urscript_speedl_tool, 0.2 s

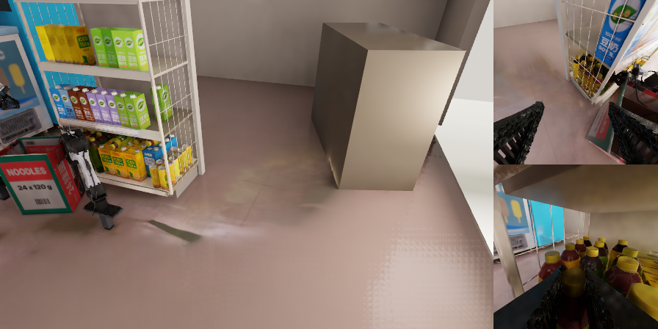R -1049 828 1648, -15 -11 98, 99 1 15, 29. L -1387 620 1675, 71 49 51, 59 -1 -81, 93. Camera 1074, 0 53 85, 100 0 0

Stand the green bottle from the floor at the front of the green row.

speedl(in_tool([0.004, -0.002, 0.002, -0.03, 0.01, 0.00]), a=5) # right
rq_move(255) # right
speedl(in_tool([0.000, 0.000, 0.000, 0.00, 0.00, 0.00]), a=5) # left
rq_move(0) # left
